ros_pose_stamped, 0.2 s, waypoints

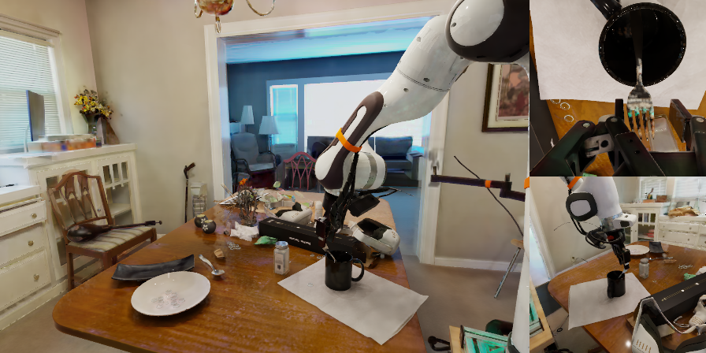R 449 -298 137, 20 -5 -98, 25 97 0, 47. Camera 210 561 519, 46 -87 -19, -88 -47 -1
pose: {position: {x: 0.4491, y: -0.2980, z: 0.1368}, orientation: {x: 0.124, y: 0.987, z: -0.015, w: 0.101}}
gripper: {position: 0.0467}

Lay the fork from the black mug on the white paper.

pose: {position: {x: 0.4539, y: -0.3000, z: 0.1245}, orientation: {x: 0.120, y: 0.988, z: -0.016, w: 0.100}}
